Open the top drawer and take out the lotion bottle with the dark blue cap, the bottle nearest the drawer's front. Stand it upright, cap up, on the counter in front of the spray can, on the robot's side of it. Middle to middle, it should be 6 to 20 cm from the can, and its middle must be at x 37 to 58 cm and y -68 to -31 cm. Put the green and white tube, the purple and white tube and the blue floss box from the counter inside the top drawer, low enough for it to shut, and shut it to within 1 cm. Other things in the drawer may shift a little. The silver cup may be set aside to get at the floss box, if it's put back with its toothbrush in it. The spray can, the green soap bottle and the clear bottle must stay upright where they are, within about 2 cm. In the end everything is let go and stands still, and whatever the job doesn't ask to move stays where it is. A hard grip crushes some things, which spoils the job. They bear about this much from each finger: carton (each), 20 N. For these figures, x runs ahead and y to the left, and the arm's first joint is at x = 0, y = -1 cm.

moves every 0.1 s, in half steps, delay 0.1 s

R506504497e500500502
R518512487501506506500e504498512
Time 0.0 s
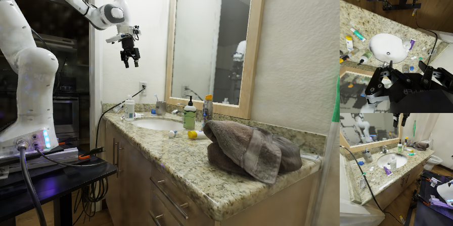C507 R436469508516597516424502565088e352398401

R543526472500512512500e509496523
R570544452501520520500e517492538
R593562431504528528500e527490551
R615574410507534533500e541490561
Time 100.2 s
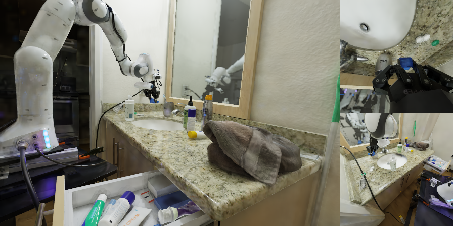C507 R463521565515591540414492550041e396413452

R478460416504496499490
R480460412504496497490
R477460408
R478456400
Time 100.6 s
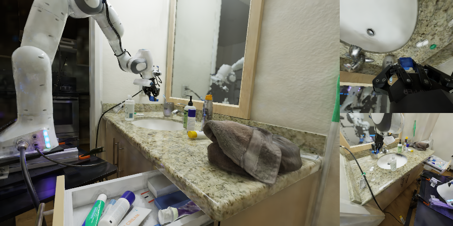C507 R463516554514590540414491550041e392407445

R478462416
R478460412
R475460409
R476460402
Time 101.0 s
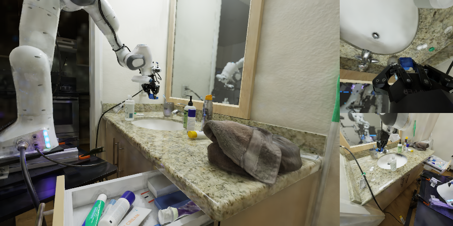C507 R463512543515590541414491550041e386403438

R478466414
R479468422
R478472430
R479476438
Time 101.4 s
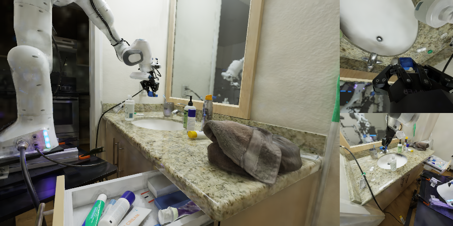C507 R463508533514590541414491550041e379400433

R482478442
R485480450
R486482454
R486484459
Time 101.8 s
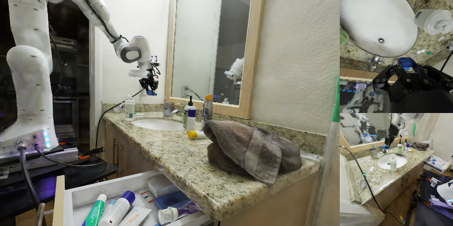C507 R462505528514590541414491550041e375398430

R487486461
R487486463
R487486463
R488488469
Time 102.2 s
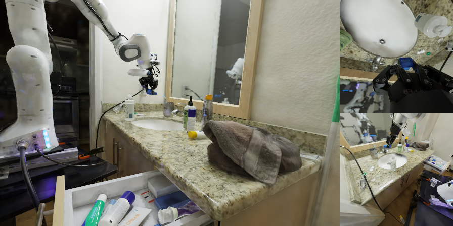C507 R462504524514590541414491550041e373398428

R489490475
R489492479
R489494481
R490494483
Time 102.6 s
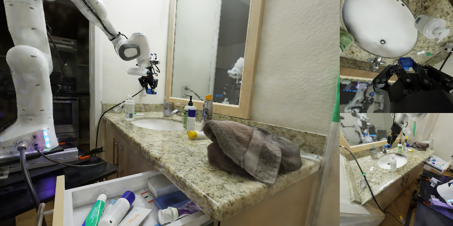C507 R462503523514590541414491550041e372398427

R490494483
R490494485
R490494489
R493496495
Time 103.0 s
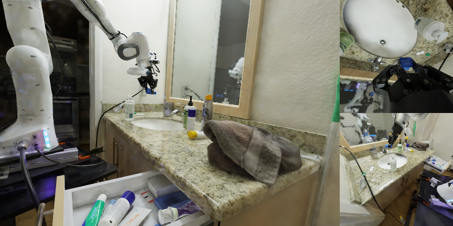C507 R461503521514590542413491549041e370397427

R496498501
R499502504
R501504506
R503504504
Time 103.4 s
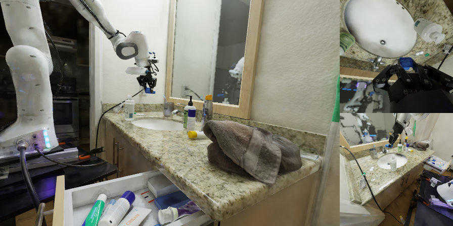C507 R460502520515590542413492548041e369397426

R505502503
R505502503
R505502503
R503502506
R503502506
R503502506
R505502503
R505502503
R505500503
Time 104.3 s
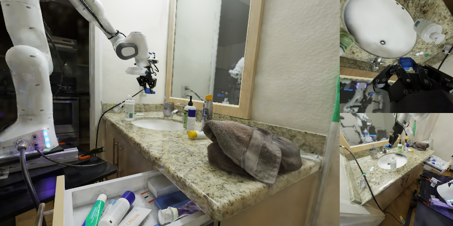C507 R460503520514590542413492548042e369397426

R505498505
R505498503
R505498503
hold
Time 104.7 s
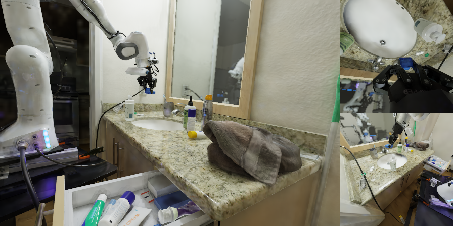C507 R460503521514590542413491548042e369397426

hold
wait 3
R512502486e502500500
R546512451498506500490e512500498
R590528393498514500490e526502496
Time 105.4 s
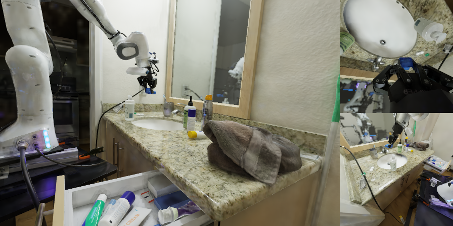C507 R462503520514590542413491549041e370397426

R637546322496520499490e541504490
R667564249494526499490e554506484
R622554300494520501490e542504486
R612562260494522501490e546506480
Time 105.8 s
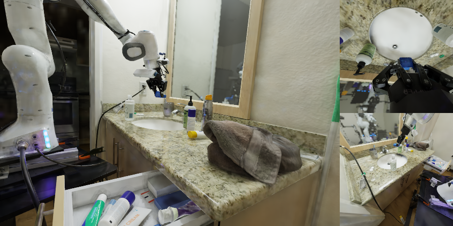C507 R482508495520590538419493559042e375398424

R596570216494526501490e548508469
R566552277496520501490e533506473
R554564216496526501490e539508460
R524572176496530503490e539510448
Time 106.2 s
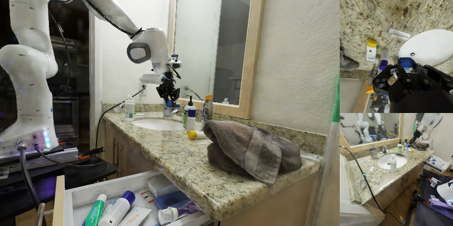C507 R498517455525591532429495570041e383399420

R506556251496522503490e526506456
R476566209496526503490e526508442
R442570199496528503490e521510433
R445552279498520502490e511508448
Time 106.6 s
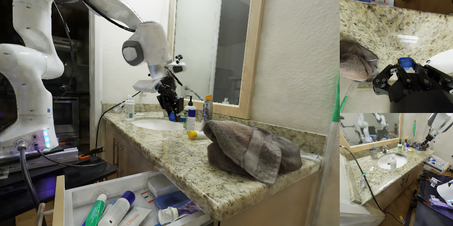C507 R500526410529592525441497581041e388400413

R417556263498522502490e508508442
R399554282498522502490e503508445
R384554290498522502490e498508444
R384548316498520502490e495508450
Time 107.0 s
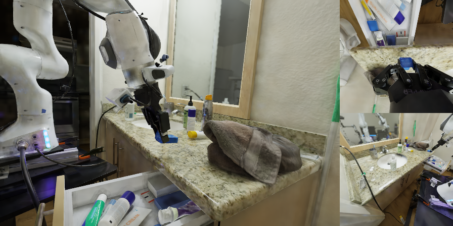C507 R489535370531593519453498588041e390402404

R408534377500512500490e493504465
R446518445e494502485
R477506493
R494498517
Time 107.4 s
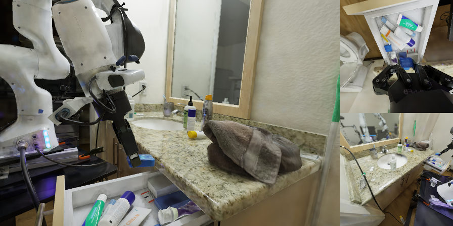C507 R476541348532594514461499592041e390403397

R497496519
R497496519
R494496515
R491496511
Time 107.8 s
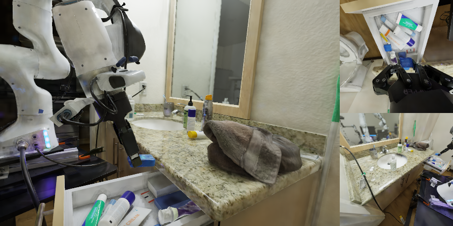C507 R477541349532593515460499592041e390403397

R491496505
R492494501
R494492501
R498492500
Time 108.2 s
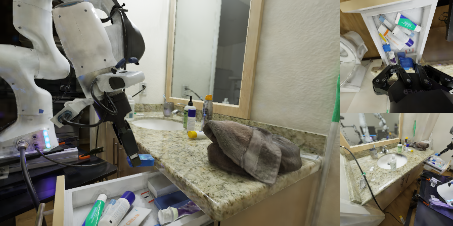C507 R476541350532593516459498591041e390403397

R498496502
hold
hold
hold
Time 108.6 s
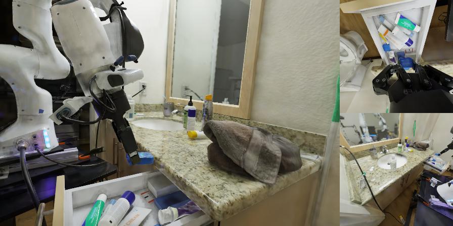C507 R475540351532593516459498591041e389403398

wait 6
R506520499500504502490
R510540501502506502490
R514570502505510503490
R520594501505512505490
R524594499505510503490
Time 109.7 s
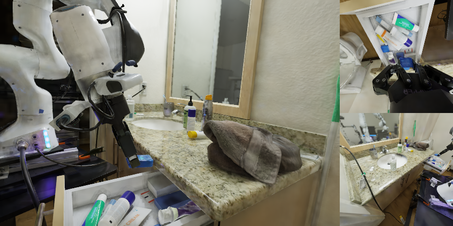C507 R475544352532593517463496593041e392404397

R536600497504510501490
R542602498504510499490
R540580495502508500490
R542576496503504495490
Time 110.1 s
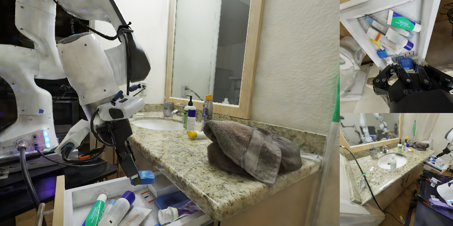C507 R477556354532593519468492594041e400409392

R546572498503504492490
R551568501504502487490
R551570503504502485490
R544560500503500490490
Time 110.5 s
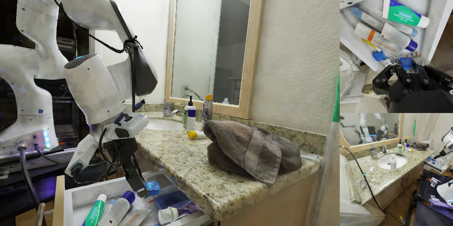C507 R481565356535591521469491595041e406415388

R538550497501500492490
R529534492
R523522491
R519514489
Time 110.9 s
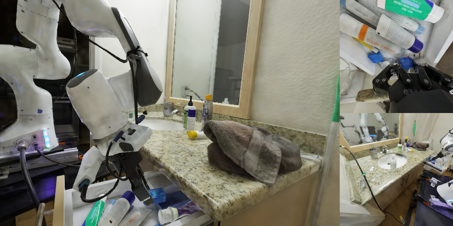C507 R484571358538590522468490594041e410419384

R515512490
R513510490498502498514
R513512492498502498514
R511512492498502500514
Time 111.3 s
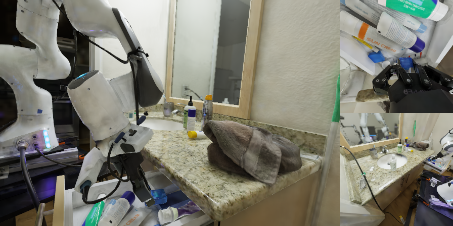C507 R485571357539590522468491594044e410420384

R507510495500502500508
R491484493
R477458491
R455416484498500502500
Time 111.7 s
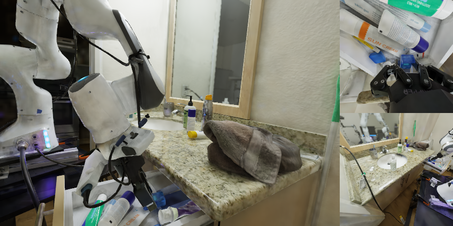C507 R486572356539590521470491595055e410421382

R435378481
R418350479499498510460
R425374496502498512460
R419372499502498516460
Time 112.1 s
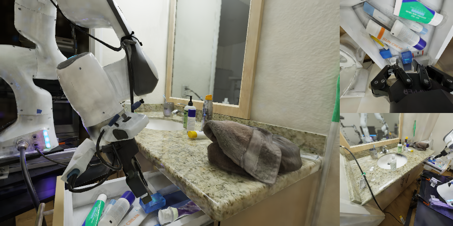C507 R483561349539590518469494595047e404415386

R415374500501498522460
R410366492498498527469
R425394500499500522479
R444428516502502516490
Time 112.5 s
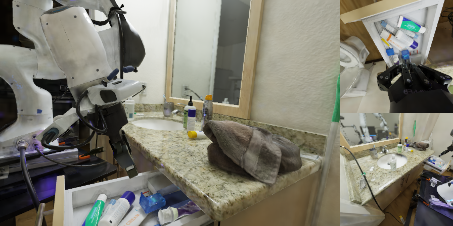C507 R475544343532593517467494594006e393406392

R457466528503504510500
R464490531503502510500
R468498529503502510500
R471496524503502510499
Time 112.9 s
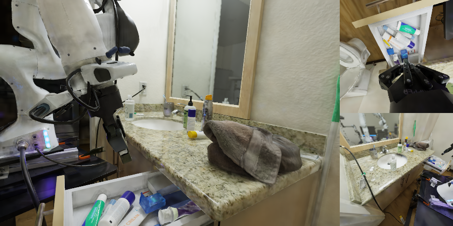C507 R472538343529594516468494595001e388403396

R476490519503502506499
R484486514
R491488507
R496492503
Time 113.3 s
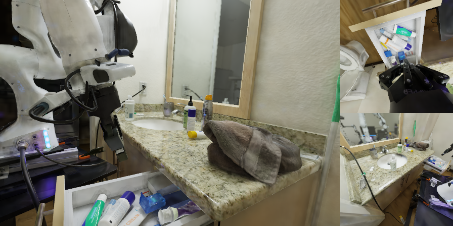C507 R469538346527595517469492595001e387402397

hold
R502502498
R504506497
R504506497
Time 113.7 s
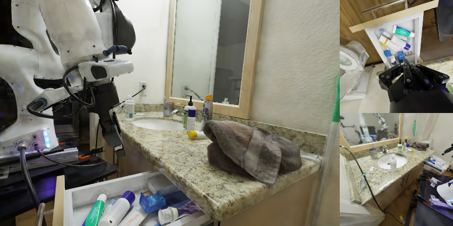C507 R469537346527595517469491595001e385401398

R504506497
R504506497
R504506497
R504506497
R504504497
R504504497
R505502495
R505500495
R505500495
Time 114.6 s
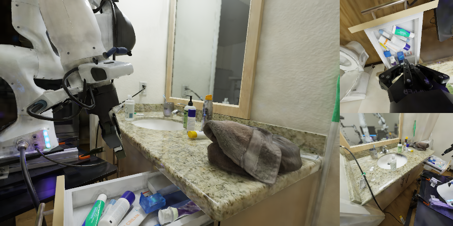C507 R468537346526595518469491595001e386402398

R505498495
R504500497
hold
hold
hold
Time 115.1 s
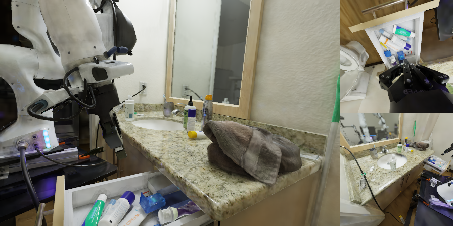C507 R469537346526595517469491595001e386402398

R483506480496496503499
R464512459495492507499
R445516439491490509499
R431520425491488511499
R427522421491488511499
R443516441495490509499
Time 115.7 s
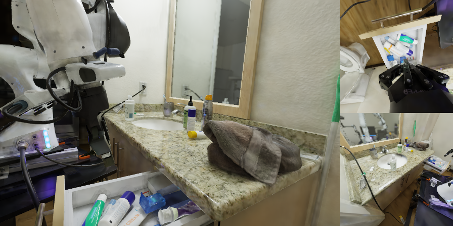C507 R462540338522597514465494594001e386402396

R444516445495490509499
R442516443495488511499
R435518436493486511499
R447514449495488509499
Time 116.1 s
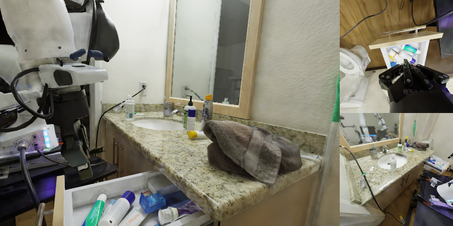C507 R454542329517598511461497592001e387403393

R444514447495488509499
R442516443495488511499
R432518435493488511499
R446514447495490509499
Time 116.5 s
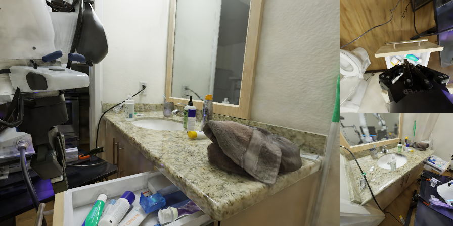C507 R446545321512599508457498590001e387404390

R444522445495490509499
R444528443493488511499
R439536436491488511499
R448556443493490511499
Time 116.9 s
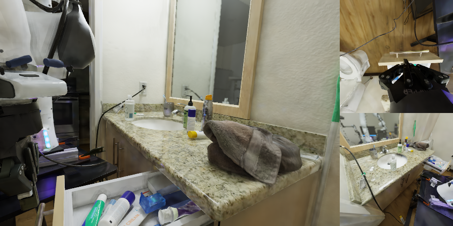C507 R439548313507600506452499588001e389406386

R457576451493490509499
R470580462495492507499
R485590476497494505499
R496596486
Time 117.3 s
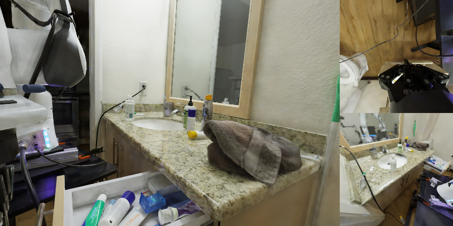C507 R432557307503600503449499586001e393411381

R505588493
R520574501
R529560508
R542534514503502492499
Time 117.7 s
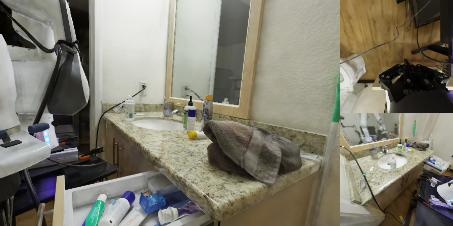C507 R432570307500600502447498585001e399417375

R549512521503502490499
R563500532508502483499
R574494540511502478499
R579494544515502474499
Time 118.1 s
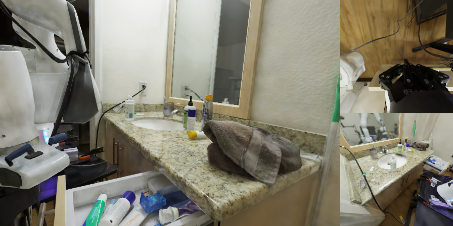C507 R439574311504600504447499585001e401420373

R590494550516502472499
R596494555518502471499
R596494555518502471499
R599494557518500469499
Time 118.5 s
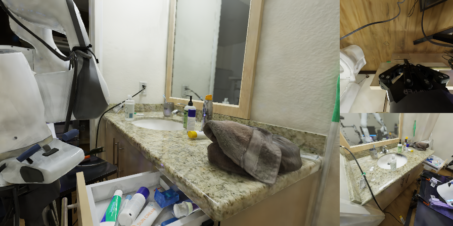C507 R449574317515598510448499585001e399421371

R601496559520500469499
R599496557520500469499
R599496557520500469499
R601496559520500469499
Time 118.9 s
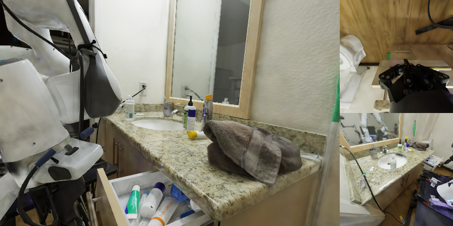C507 R462574325528594517448500585001e398422368

R599496557520500469499
R601494559520500471499
R603494560520500471499
R599492559519500473499
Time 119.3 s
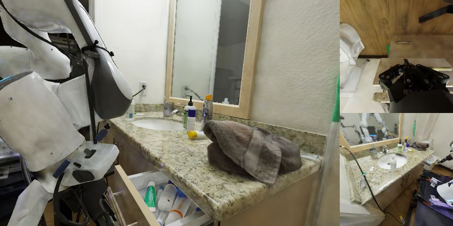C507 R474575332539589524448500585001e398426364

R601492559517500477499
R601490559514500482499
R592490554510500486499
R594490554507500489499
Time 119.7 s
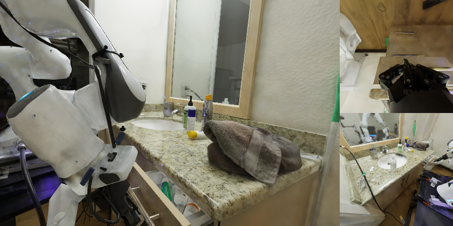C507 R486576339546584530447499585001e400430361

R596490555505502493499
R588490551503502495499
R577490544
R566490537
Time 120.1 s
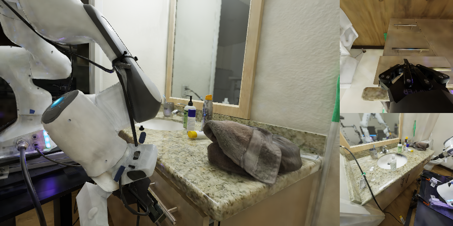C507 R496576346548582532446499584001e404433362

R546490524502506498499
R532490516502506498499
R521490509502506498499
R517488506502506498499
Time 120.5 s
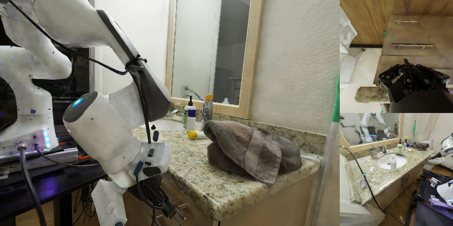C507 R501576349548582532446499584001e407434363

R517488506502506498499
R517488506
R515490506
R515490506
